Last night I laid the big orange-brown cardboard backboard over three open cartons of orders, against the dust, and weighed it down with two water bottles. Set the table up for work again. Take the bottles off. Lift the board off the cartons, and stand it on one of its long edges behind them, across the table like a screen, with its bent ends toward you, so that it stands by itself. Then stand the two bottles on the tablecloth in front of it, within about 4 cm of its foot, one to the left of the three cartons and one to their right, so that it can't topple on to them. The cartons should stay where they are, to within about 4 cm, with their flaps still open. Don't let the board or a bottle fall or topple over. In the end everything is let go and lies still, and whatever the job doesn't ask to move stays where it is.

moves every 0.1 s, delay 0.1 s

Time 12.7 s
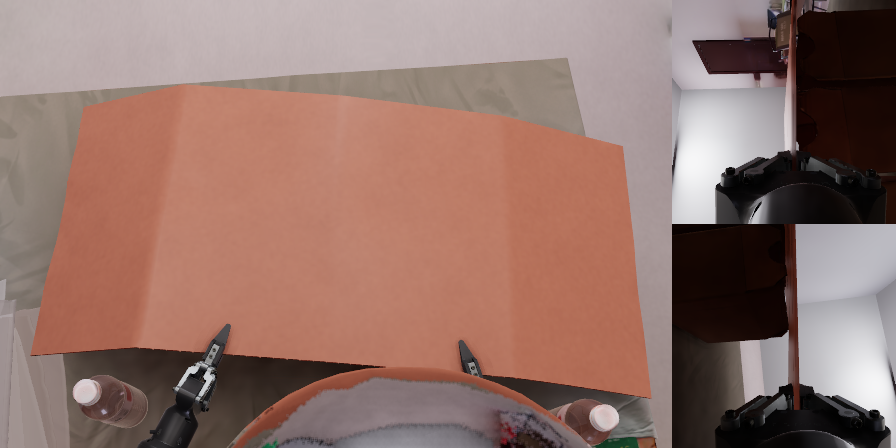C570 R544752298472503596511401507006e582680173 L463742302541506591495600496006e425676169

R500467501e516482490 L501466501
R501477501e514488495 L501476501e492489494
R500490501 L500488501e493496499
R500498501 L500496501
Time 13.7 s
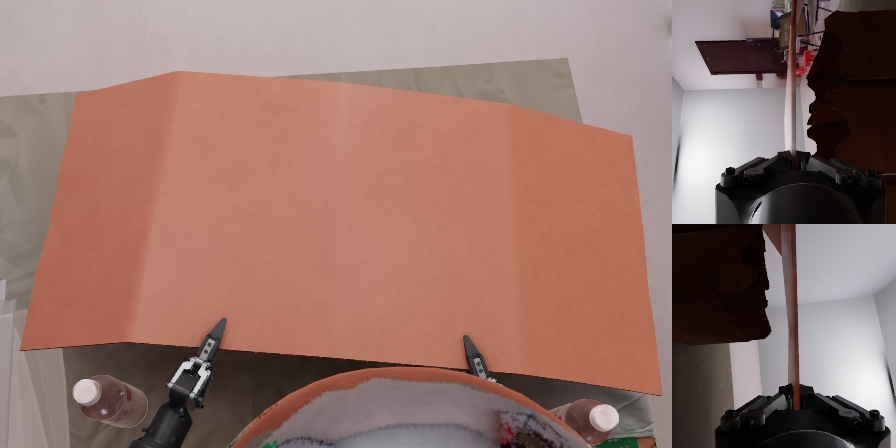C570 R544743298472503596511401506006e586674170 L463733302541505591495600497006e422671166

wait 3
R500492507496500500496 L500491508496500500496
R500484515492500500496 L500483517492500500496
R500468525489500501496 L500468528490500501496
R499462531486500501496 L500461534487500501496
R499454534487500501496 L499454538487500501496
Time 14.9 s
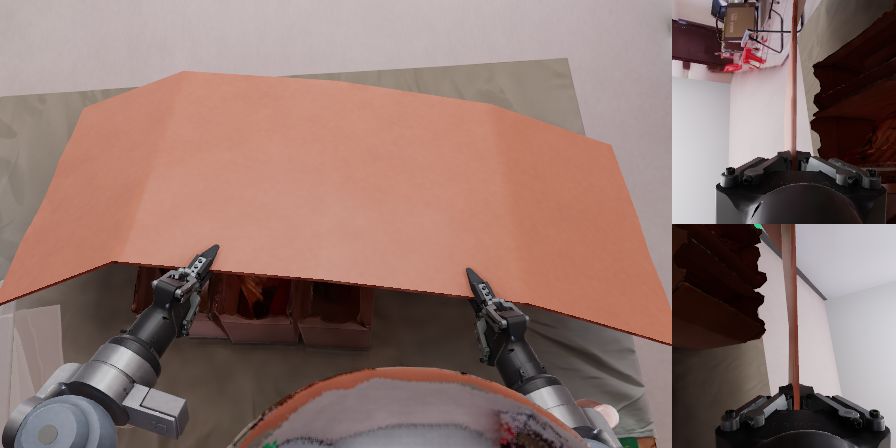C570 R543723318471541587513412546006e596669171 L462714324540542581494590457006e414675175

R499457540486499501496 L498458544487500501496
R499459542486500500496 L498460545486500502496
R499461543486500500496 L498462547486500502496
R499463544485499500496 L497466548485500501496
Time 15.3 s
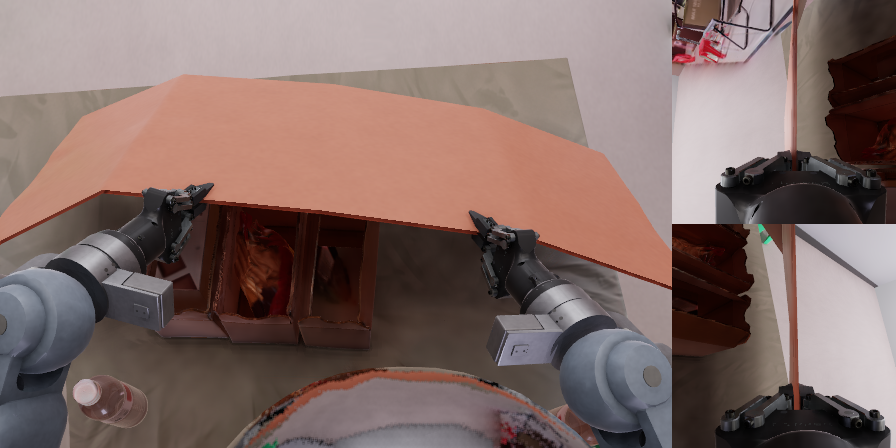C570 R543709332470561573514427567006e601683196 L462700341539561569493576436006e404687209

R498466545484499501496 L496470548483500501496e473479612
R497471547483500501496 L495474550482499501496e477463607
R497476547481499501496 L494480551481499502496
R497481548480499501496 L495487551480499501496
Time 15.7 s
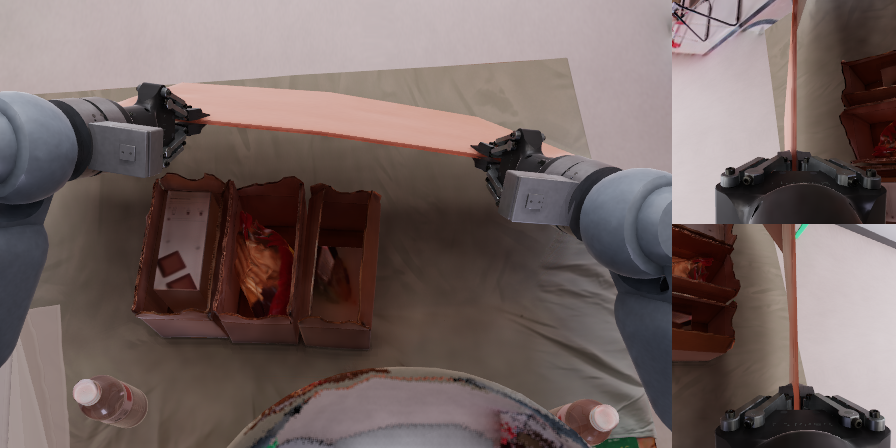C570 R542697349469578554514447584006e607686240 L462690359538578550492557418006e395678253

R498486548479500501496 L495491550479499501496e483421575
R497493545479500501496e522425578 L494497547478499501496e494418568
R498495544479500501496 L495499546478499501496
R499503541479500501496 L496507541479498501496
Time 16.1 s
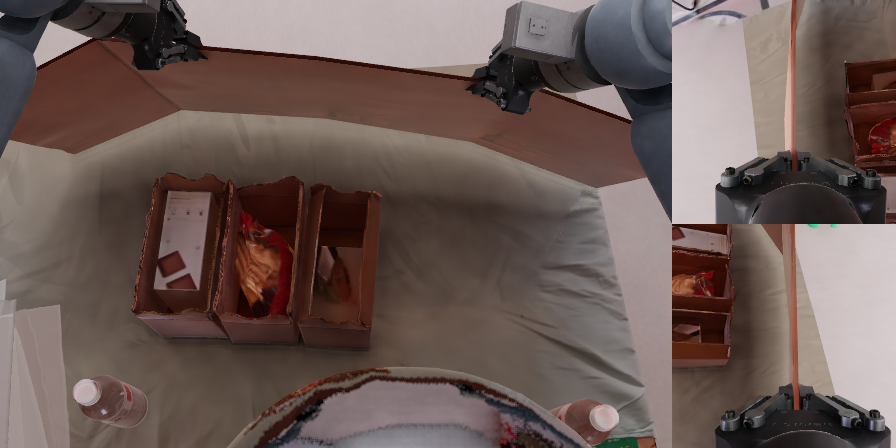C570 R541693367467590529514475596006e613664276 L461688379537590524491529405006e393651283

R499509538480500501496e482444552 L495513537480498502496
R498513527484500500496 L495516527483498501496e541447542
R499511521488501500496 L495512522488498501496
R496512512493500501496 L494511512494498501496
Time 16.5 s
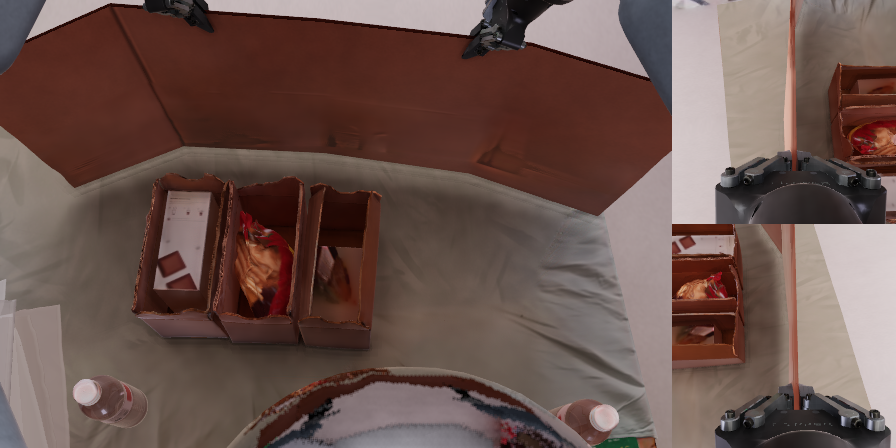C570 R542697380467594505513500599006e608645294 L461694391536593501491504400006e406629302

R499512505 L496512505
R499508500e503493500 L497507501e504495502
R500504499e504492500 L499503500e504493503
R500498500 L499497502
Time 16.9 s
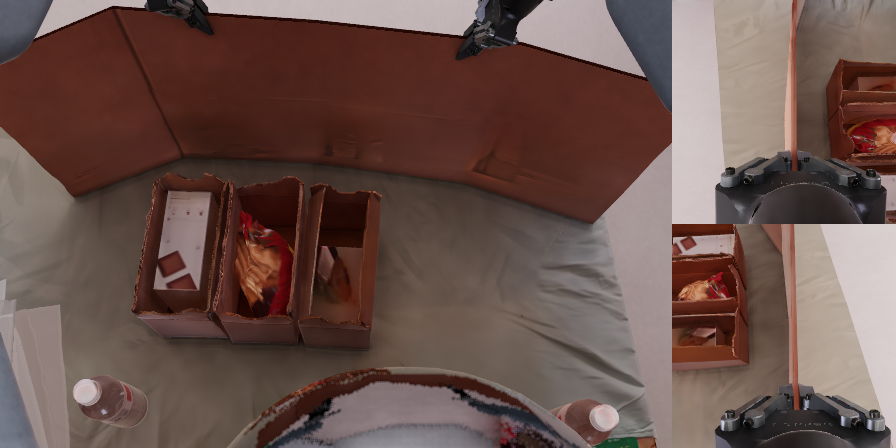C570 R541701382466594501513504599006e605642298 L460699393536593498492501400006e412626306

L499497502
L498498501
L498498501
L499498501
L499498500
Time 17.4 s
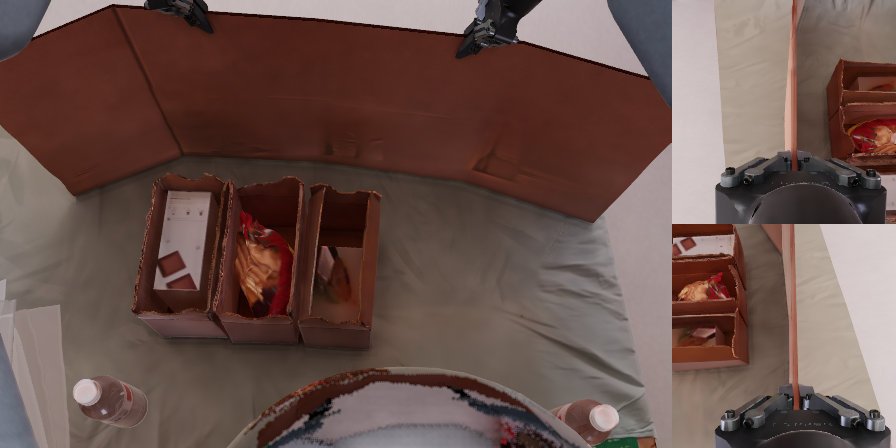C570 R541701382466594501513504599006e605641298 L460698393535593498492501400006e412625306

hold
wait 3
R501500500500500500536 L500500501499500500536
R501500500500500500536 L500500501499500500536
R501500502501501500528 L500501499500500500529
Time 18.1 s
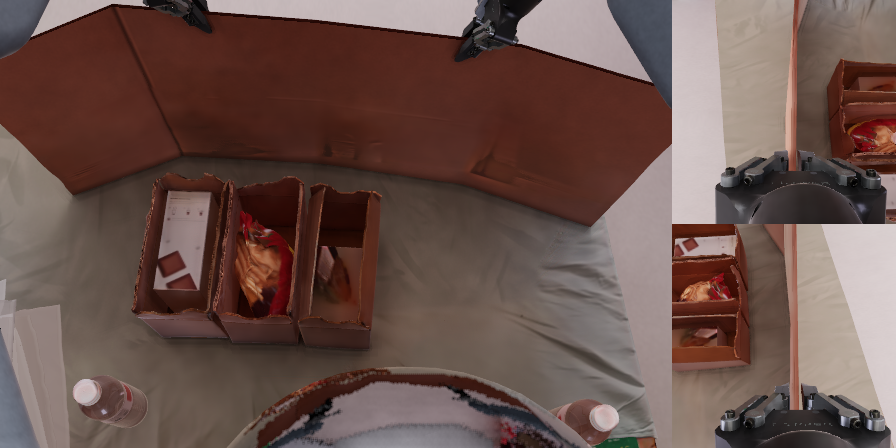C570 R541701382466594500513504599022e605641298 L460697394535594498493501400021e412624306

R501500502501501500509 L500502498500501500511
L501502498
L501503499
L500502499
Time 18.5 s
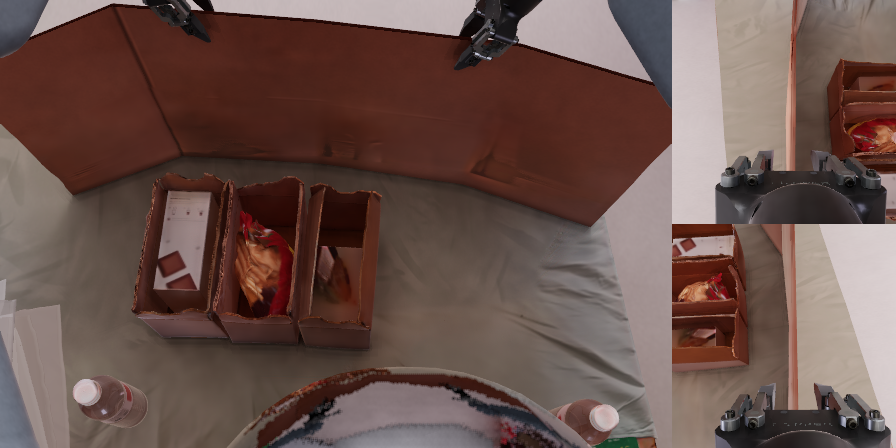C570 R541701382466594501514504599040e605641298 L460697394535594498492501400040e412624306

hold
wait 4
R500484500 L500484500
R500468500 L500468500
R506460489501501501500 L495459490501497499500
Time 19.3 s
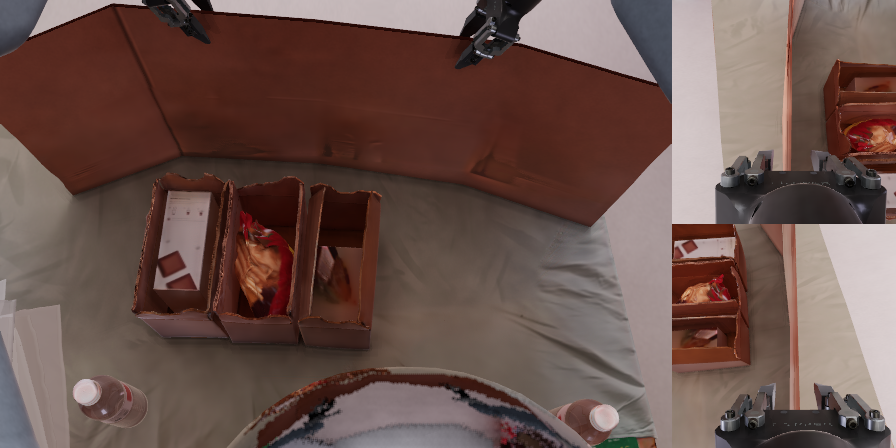C570 R541697382466594501514504599040e607639297 L460694393535593497492500400040e410623305

R512463475501502501500e531475482 L488463476501495499500
R522485456501503501500e547483463 L482487456501494498500e443486459
R525503445502504502500 L485505443501494497500e438494447
R528521437500505502531 L479522435500493498530
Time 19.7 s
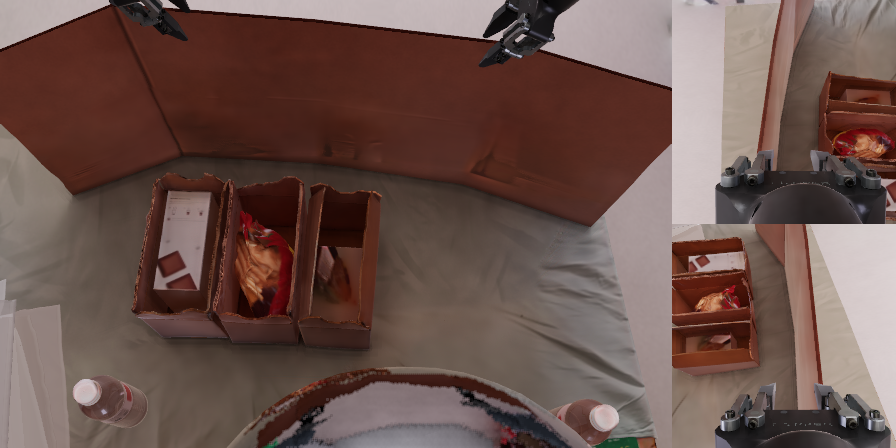C570 R547686370462592505519503598040e620631287 L453684382538592502502501400040e394617294

R530523435501505501531e545470435 L484524437501494497530
R528529437500504501521 L485528438500494497521
R521532440500503502505 L485530441500493497506
R521536442500504503500 L485534443501493497500
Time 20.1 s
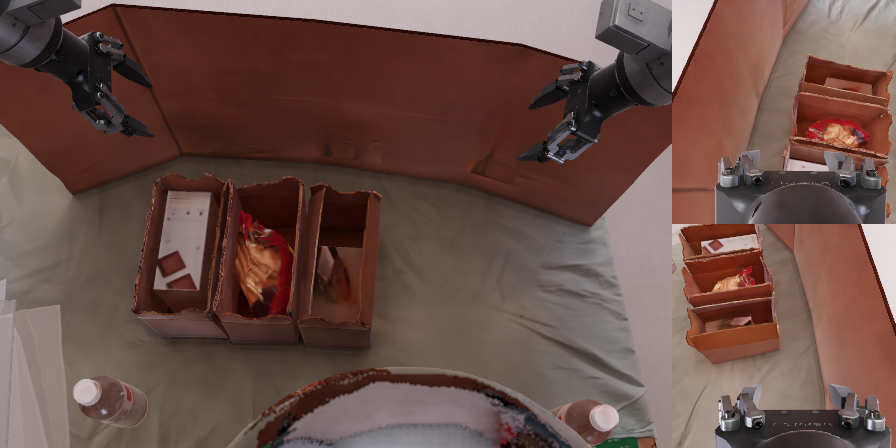C570 R559696346460591510527502596070e637620261 L442695357541591508515502401069e374620268

R521537442500504503500 L484535443501493497500
R521537442500504503500 L484535443500494497500
R521536442499504503500 L483535443499493497500
R522534441499505503500 L482533443500492497500
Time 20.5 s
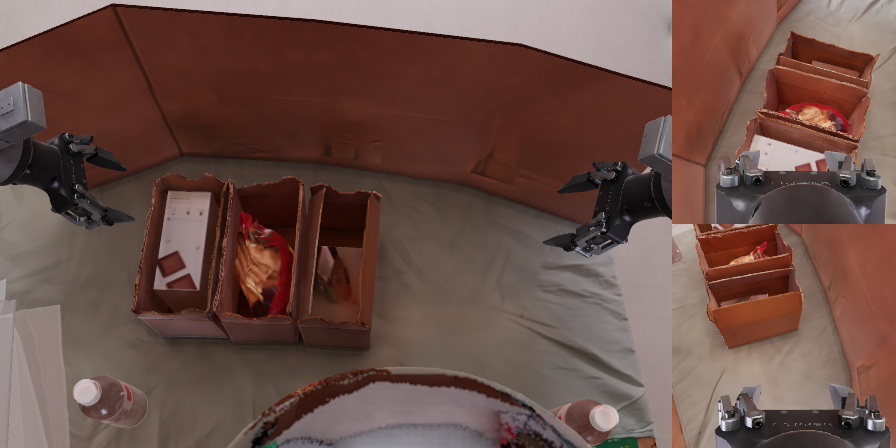C570 R569710324457589514534501594070e643618235 L433709335544589514526502404069e366621242

R523532441500505503500 L481530441500492497500
R524529439499505503500 L481527439499492497500
R525526439499506503500 L481524440500492497500
R526524439500506503500e488461468 L480523440500491496500
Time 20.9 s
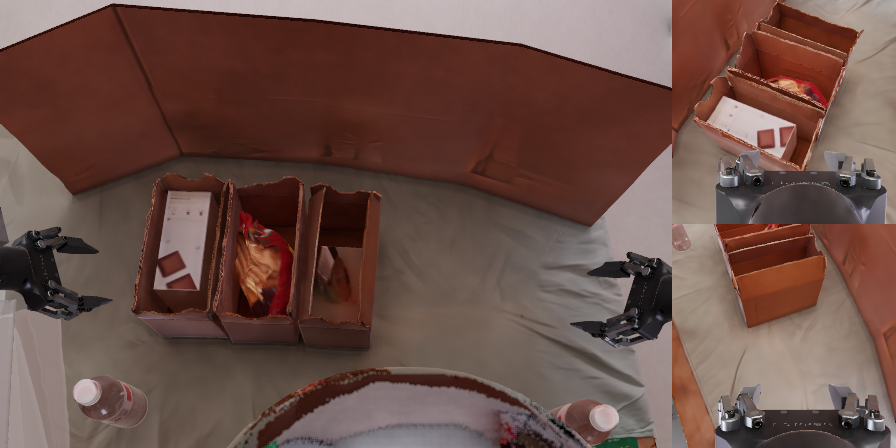C570 R579722301454587519541502591070e642609214 L424721312545587521538502408069e365614219

R526523438500506503500e488459479 L479522439500490496500e511463465
R526522440499505502500 L479520444500491497500e511462477
R526522444498505502500 L479520444498492498500
R520517457499505502500 L484515458499494498500
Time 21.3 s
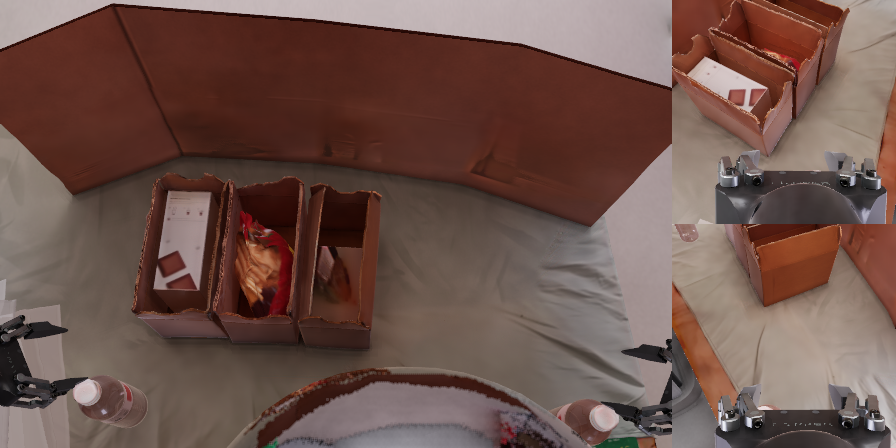C570 R589731278452584524548502588070e638596205 L415730288547584528550501413069e369602204

R516513468499504501500 L486512469499495499500
R508507483 L492506486
R504503494e500497505 L496503495
Re501497505 L498501501
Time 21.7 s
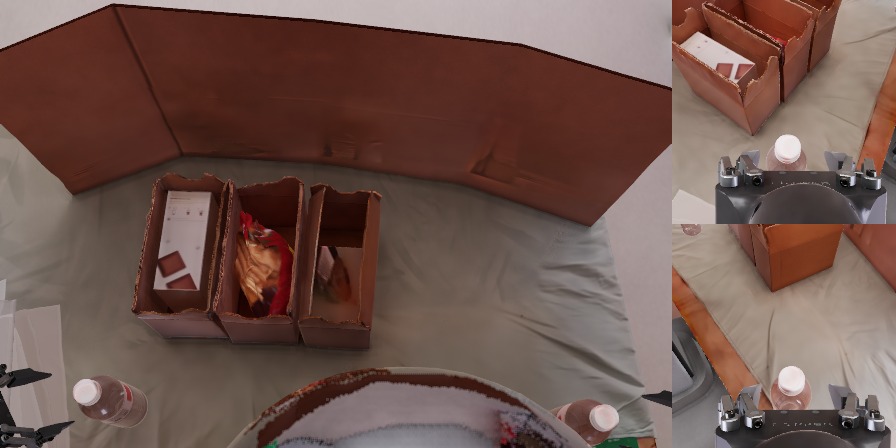C570 R594735267452584525551504586070e636592203 L411733278547584529554499416069e372598201

L498501501
hold
hold
hold
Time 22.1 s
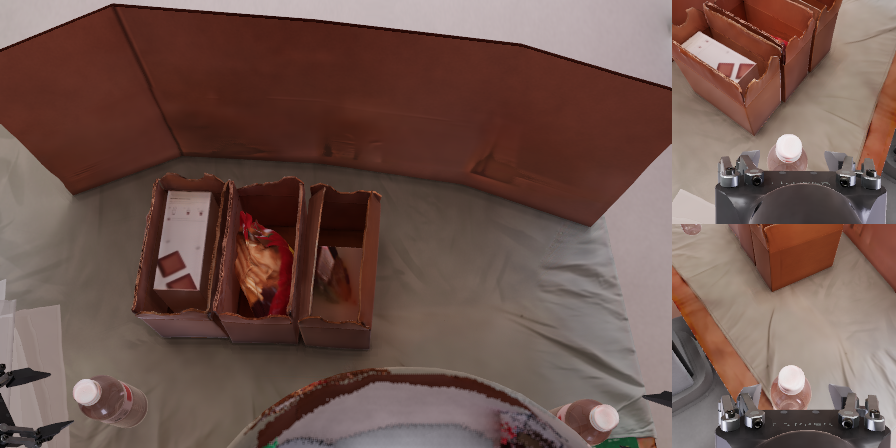C570 R594735267452584525551504586070e637592205 L410734278546584529555499416069e371598202

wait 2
R494512503500500500488 L505512504501500500489
R487524506500500500488 L511525509501500500489
R484528505500499500492 L514529509500501500492
R487527505 L511528508
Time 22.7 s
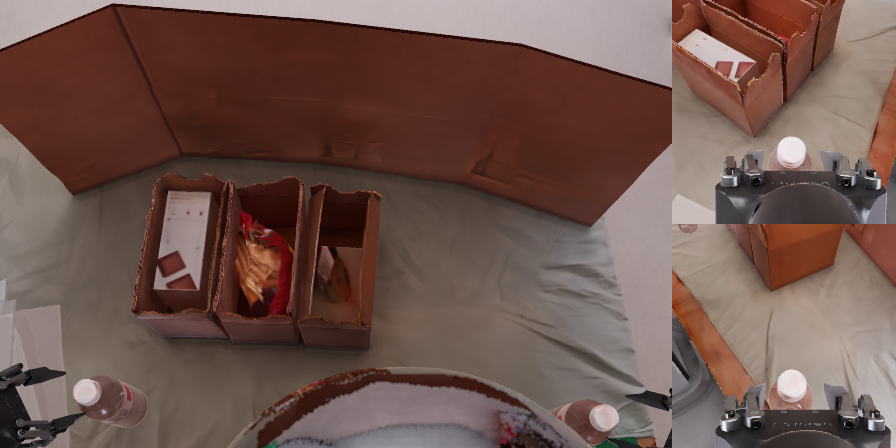C570 R590741269452584526551503586060e639597209 L413740280546583530554500416060e369602206

R493516503500500500460 L505516504500500500460
R498505500500500500460 L501505500500500500460
R501501500500500500460 L499501500500499500460
R500500500500500500468 L500500500500500500468
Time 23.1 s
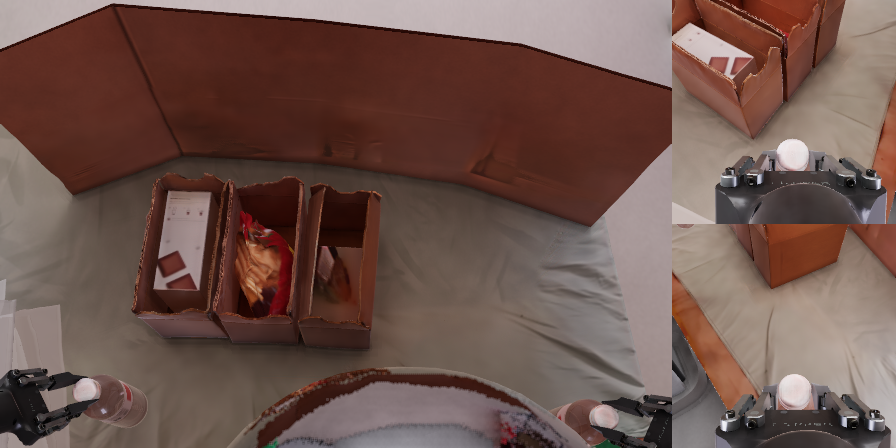C570 R588747270452584526551503586034e641602214 L416746282546583530554500416034e367606212

R500494501500500500468 L500494501500500500468
R500488503500500500468 L500488503500500500468
R499481507 L501480506
R497476510 L503476511
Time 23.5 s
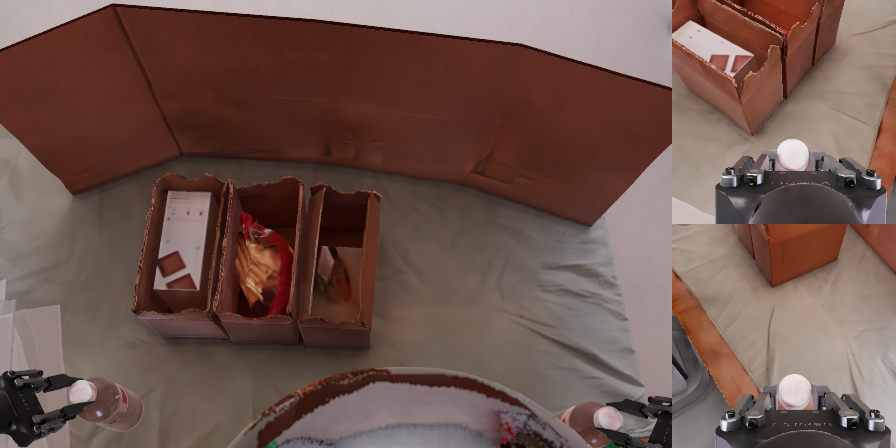C570 R589744270452584525551504586034e641600212 L415744281546584529554500416034e367605210

R497484507 L504484509e502492496
R497493505e499495502 L504492505e500496502
R498498503e500497505 L503497501
R497498502 L503497502
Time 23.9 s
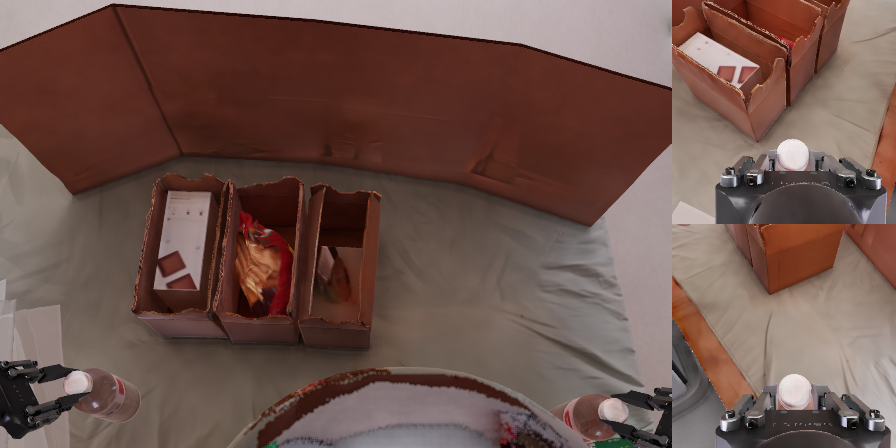C570 R589740272452584525551504586034e639597210 L415739283546584530554500416034e368602208

R498498502 L503497503
R498498503 L503497502
R499498502 L502498502
R499499501
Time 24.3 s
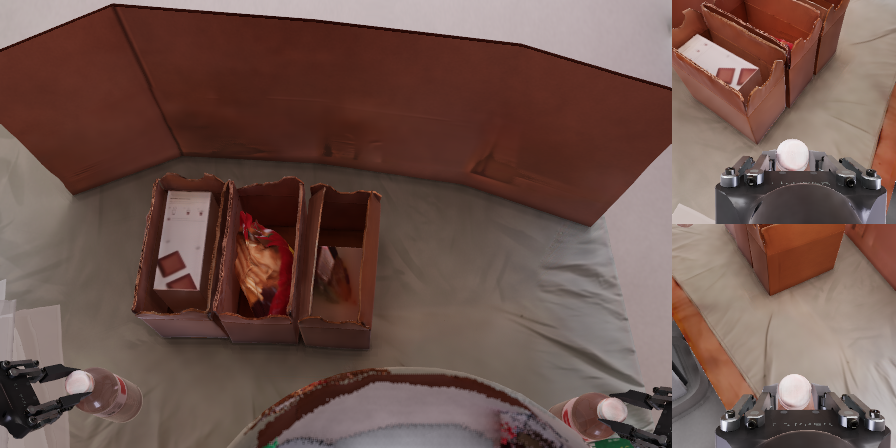C570 R588740272452584525551504586034e639597210 L415739284546583530554500416034e368602208

hold
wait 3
R495500510500503500490 L497500510500496500490
R491500520500505500490 L494500519500493500490
R481498538501508500490 L488500535500489500490
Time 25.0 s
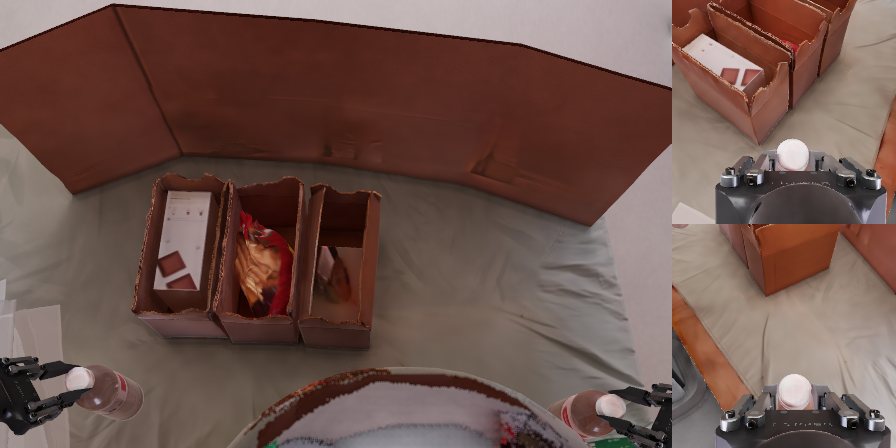C570 R587740274453584527554504584034e640598212 L415738286545583531557500418034e368603209

R476498550501511500490 L484500546500484500490
R470497559501512501490 L483500555501482501490
R469498561501513501490 L484500556501482501490
R469498562501514500490 L488500557501481501490
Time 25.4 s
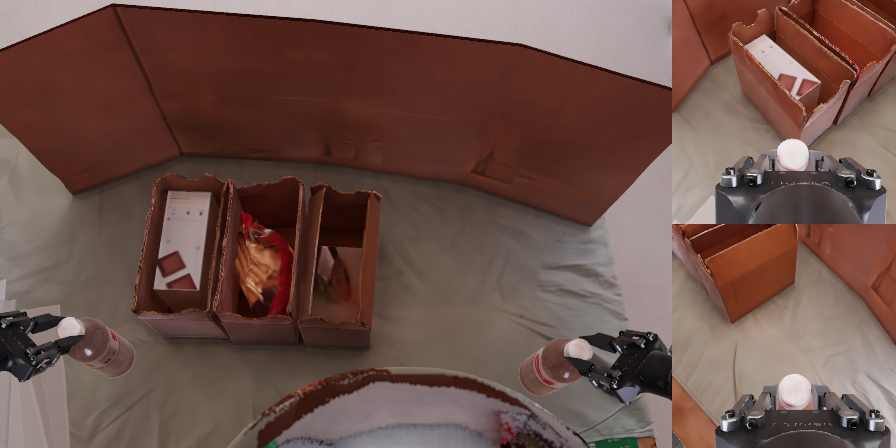C570 R579740295459584535569504573034e643608220 L409739304537583541575499434034e366609214

R469497562501513500490 L490499558501481501490
R468497562501513500490 L495499558501482500490
R470497564502514500490 L497499558501481500490
R472497564502513500490 L498499558501481501490
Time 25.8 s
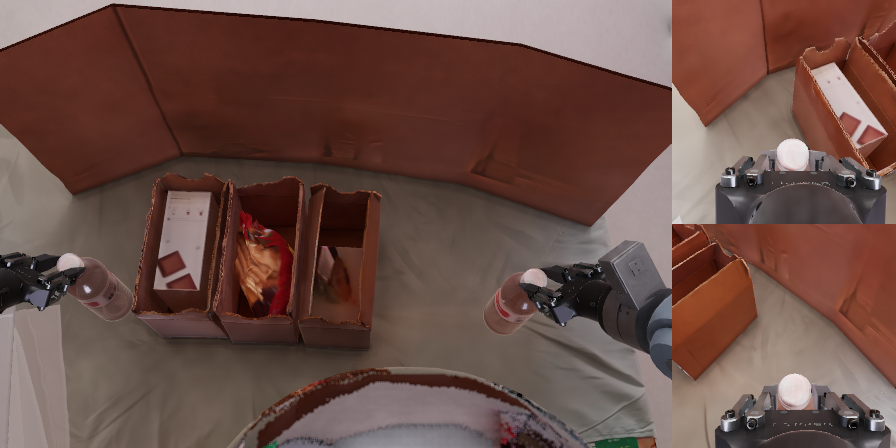C570 R567740320468584543583504555034e643623237 L405739327523583550591499459034e365617225

R472498564501513500490e484547543 L500498558501482501490
R473498565501514500490e478549543 L500497559501481500490
R473499564501515500490 L498498559501481501490e508532537
R475500560501513499490 L497499556501483501490e511534536
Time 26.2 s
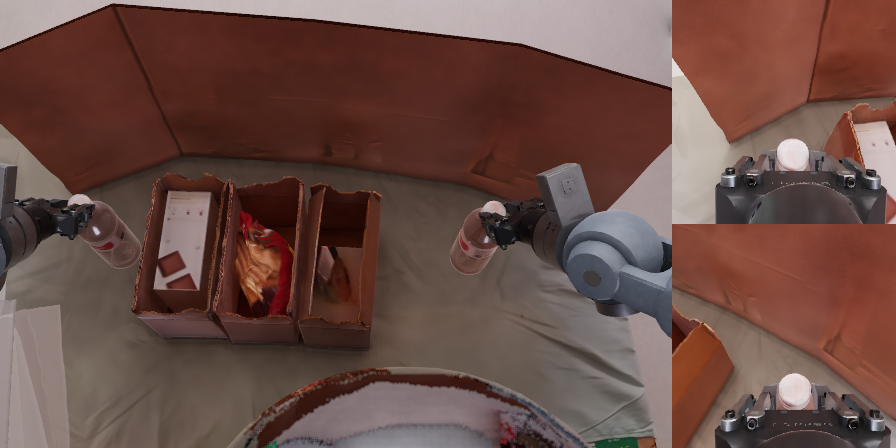C570 R555740345477584549593504537034e636640256 L406739350508583555599499487034e366626242

R477497560502513500490 L497502550500483500490
R483504549502508500490 L495510541499489501490
R487512539501503500490 L494511538501496501490
R495514525 L492512525
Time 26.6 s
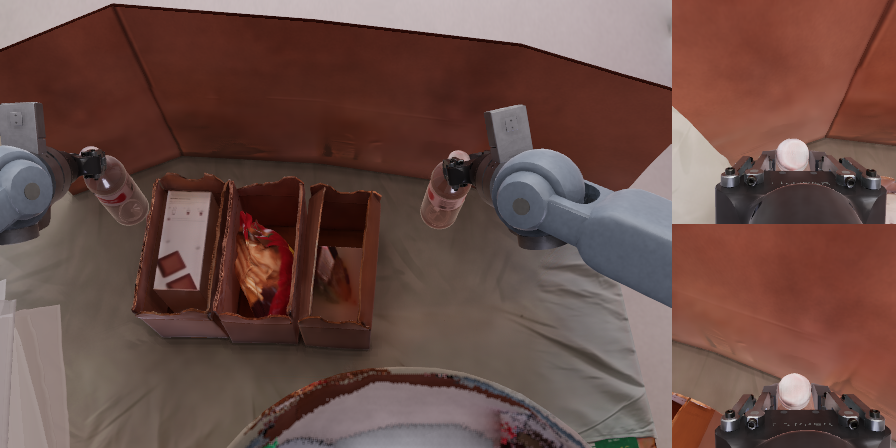C570 R545742365484584552597504524034e624652272 L406742368498584555600499506034e371637255

R498512517 L492512515
R500507509 L495508508
R501503505e498493508 L498505503
R501501502501500499522e499491508 L498502501500500501522
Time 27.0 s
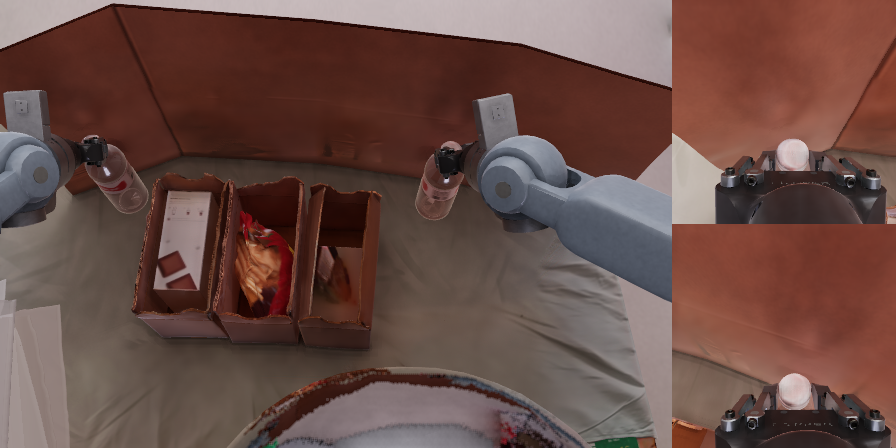C570 R544747370485584552597504522034e620655276 L405745374497583555600499507034e373641260

R501501502500500499522 L499502501500500501522
R501501501500500499518 L499502500500500501519
R501503499500500499505 L499503499499500501506
R501503498 L499503498
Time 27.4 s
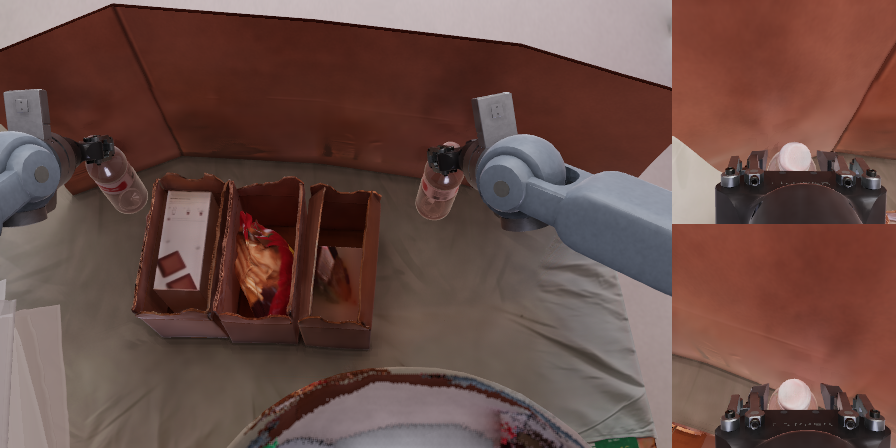C570 R544746372485583553598503522054e620653278 L404745374497583556600499507054e374641260

R500503498 L500503498
R500502499 L499502499
L500502499
hold
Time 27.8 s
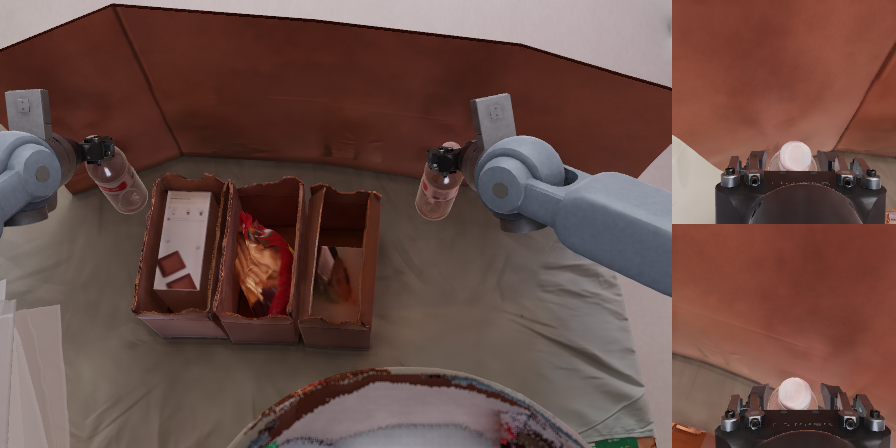C570 R544746371485584553597503522054e620652278 L404746374496583555600500507054e373641260

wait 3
R502489493 L500488493
R503477487 L501476487
R502462482 L503463482
R501454479 L506456479
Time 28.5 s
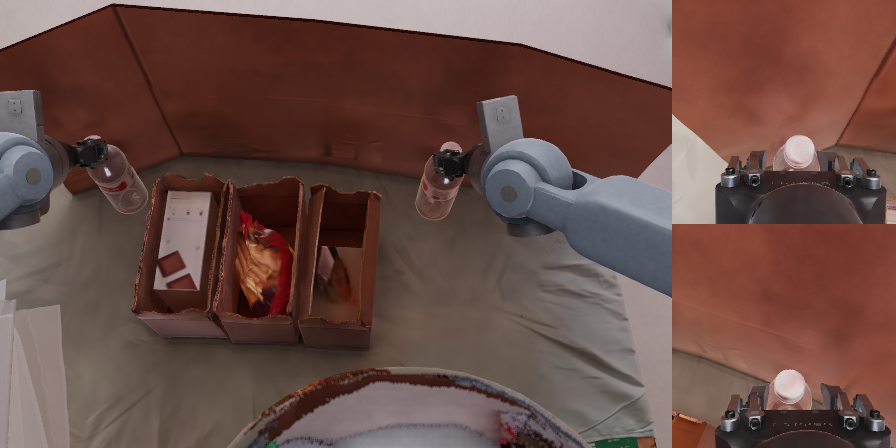C570 R546741367487584552598502521054e623650276 L403740370495584554600501508054e371638257

R500458481 L506460481
R499465484 L507466484
R498481491 L506482491
R498492498e503493500 L503493498
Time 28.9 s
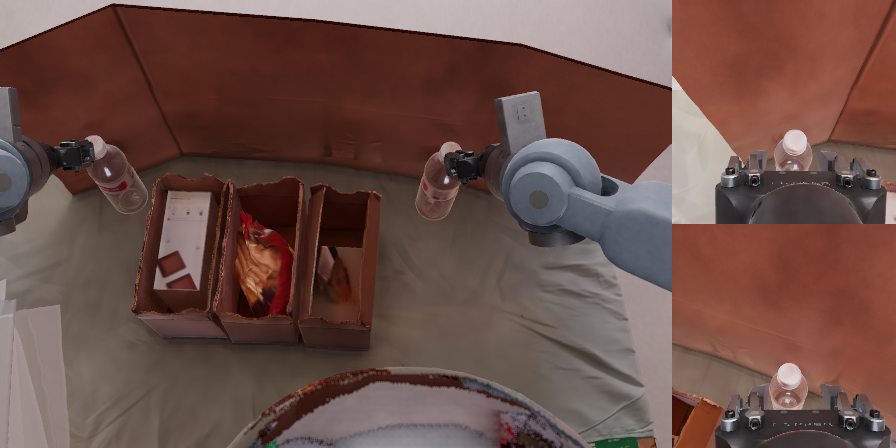C570 R547727360486584553598502522054e628644271 L404726363496584555600500508054e368631248

Re501495501 L502499500
hold
hold
hold
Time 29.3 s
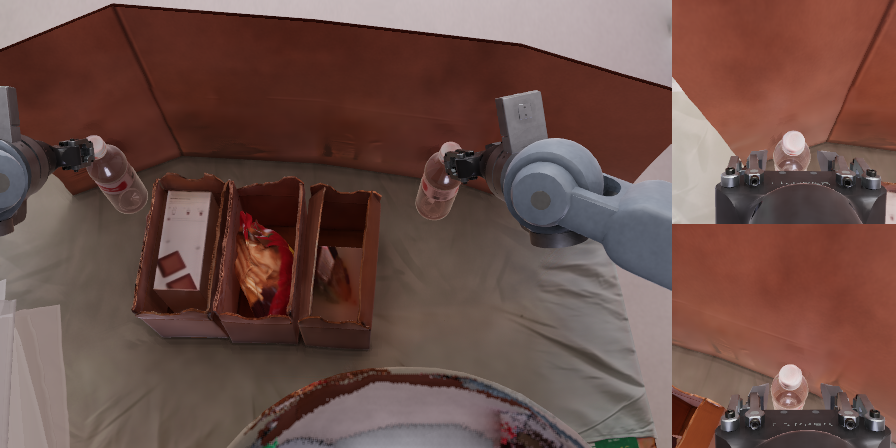C570 R547726360486584553597502522054e629643271 L405725362496583555600500507054e367630248

hold
hold
hold
hold
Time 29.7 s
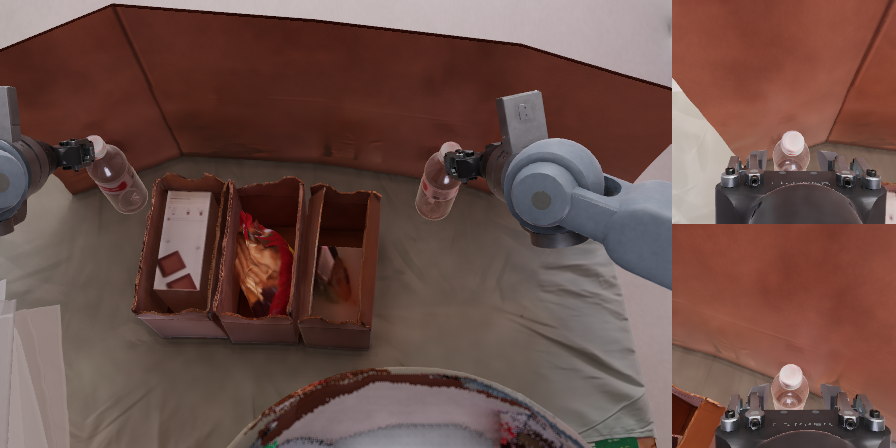C570 R546726360486584553597503522054e629643271 L405725362496583555600500507054e367630248

hold
hold
hold
hold
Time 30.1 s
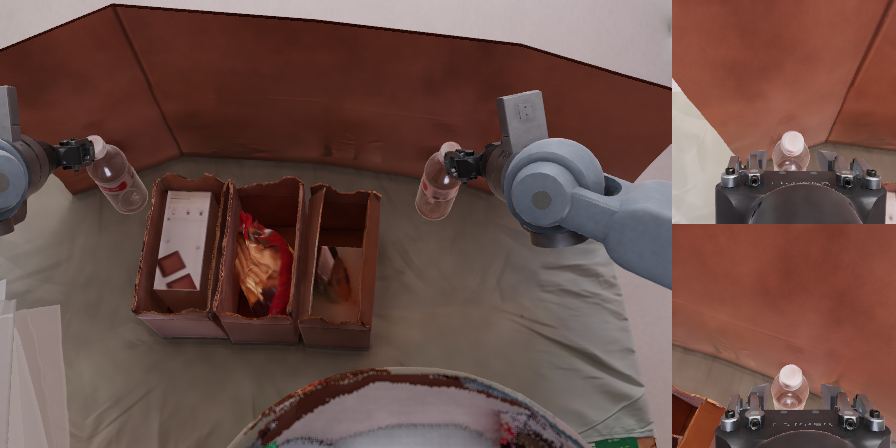C570 R546726360486584553597503522054e629643271 L405725363496583555600500507054e367630248

hold
hold
hold
hold
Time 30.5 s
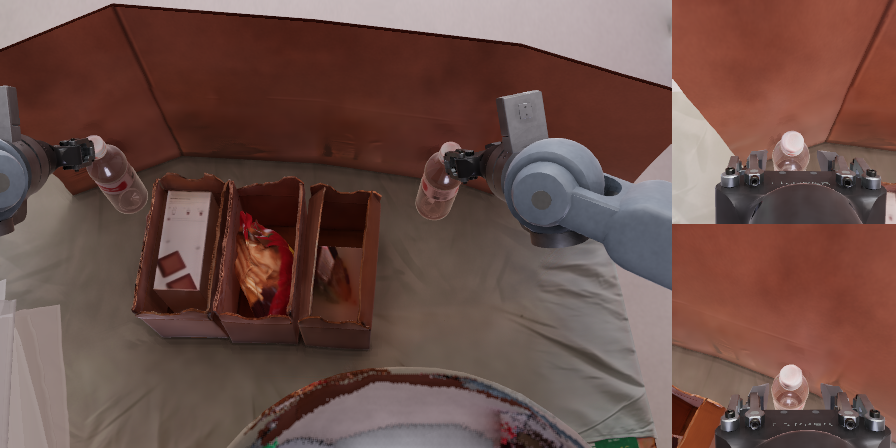C570 R546726360486584553597503522054e629643271 L405725363496583555600500507054e367630248

done
